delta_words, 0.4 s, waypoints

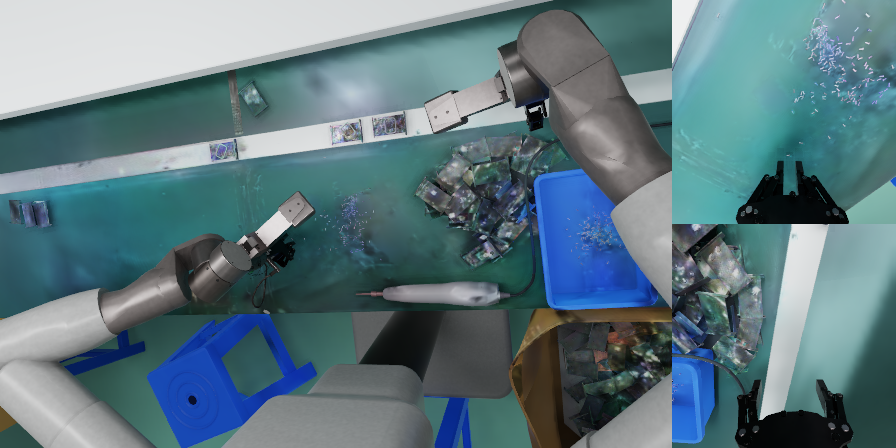R 45 798 113, 0 100 0, -29 -1 96, 70. L -399 863 -150, 1 100 0, 69 0 -73, 15. Camera 895, -32 94 -12, 95 32 0

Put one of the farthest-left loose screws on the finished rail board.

R right 0 tipaway 0 open 1 L left 1 down 24 near 1 cw 5 close 1
